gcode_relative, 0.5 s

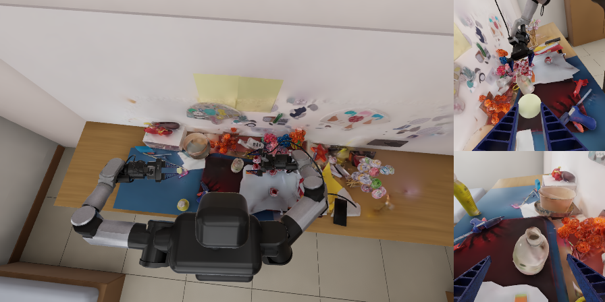R 400 -154 127, 6 96 -28, 99 -8 -8, 103. L 305 225 276, 5 -98 -20, -95 1 -31, 31. Camera 66 -43 1244, 34 2 -94, 2 -100 -1

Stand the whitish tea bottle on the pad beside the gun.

T1 G91 G1 X-0.8 Y-11.0 Z-16.9 A-1.9 B-3.3 C0.3 S103.4
T2 G91 G1 X-0.2 Y4.1 Z-0.4 A2.5 B0.9 C-0.7 S23.8
